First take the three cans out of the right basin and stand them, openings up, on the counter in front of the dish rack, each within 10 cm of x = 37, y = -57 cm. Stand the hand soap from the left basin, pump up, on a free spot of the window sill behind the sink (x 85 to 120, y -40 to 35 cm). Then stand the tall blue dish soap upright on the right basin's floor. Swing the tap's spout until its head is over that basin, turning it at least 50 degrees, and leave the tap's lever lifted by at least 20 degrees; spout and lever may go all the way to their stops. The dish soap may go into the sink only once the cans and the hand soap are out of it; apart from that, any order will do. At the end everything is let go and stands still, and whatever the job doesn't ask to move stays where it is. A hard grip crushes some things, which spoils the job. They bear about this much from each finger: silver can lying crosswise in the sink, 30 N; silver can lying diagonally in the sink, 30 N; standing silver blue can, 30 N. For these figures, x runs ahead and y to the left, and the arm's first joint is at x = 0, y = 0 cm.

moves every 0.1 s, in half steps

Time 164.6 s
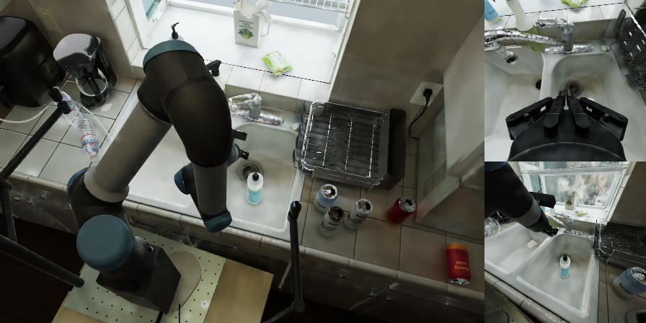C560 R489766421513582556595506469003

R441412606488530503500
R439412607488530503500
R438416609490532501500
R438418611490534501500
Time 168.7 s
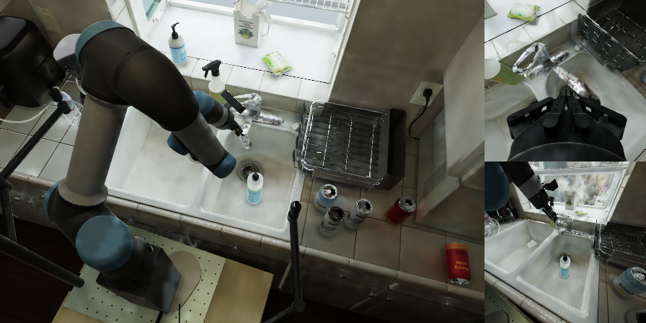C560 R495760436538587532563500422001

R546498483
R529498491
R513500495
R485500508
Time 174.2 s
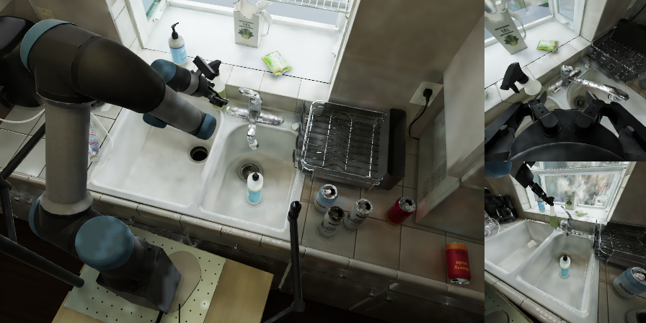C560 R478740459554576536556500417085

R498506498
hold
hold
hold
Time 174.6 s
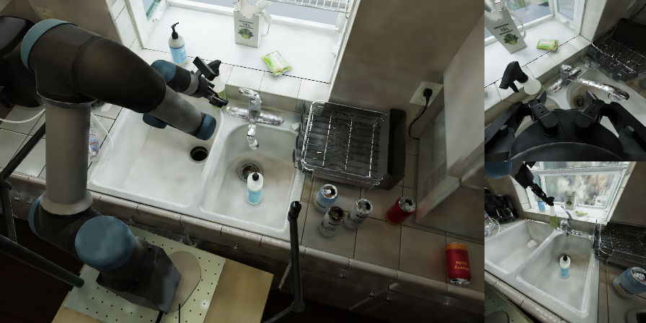C560 R478740459554576536556499417085

hold
hold
hold
hold
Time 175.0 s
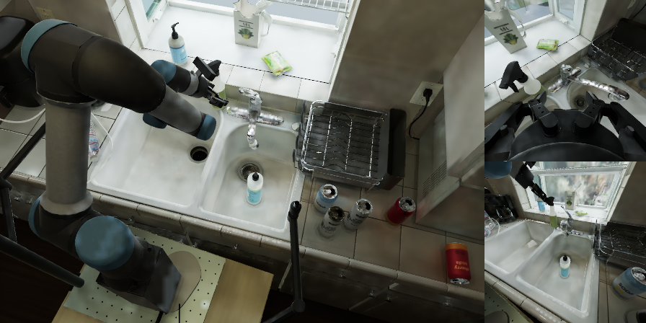C560 R478740459554576536556499417085

hold
hold
hold
hold
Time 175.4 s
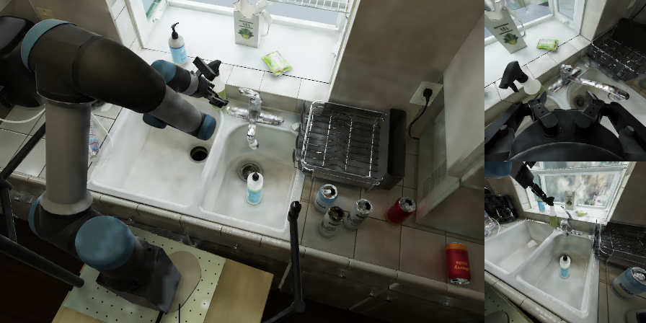C560 R478740459554576536556499417085

done
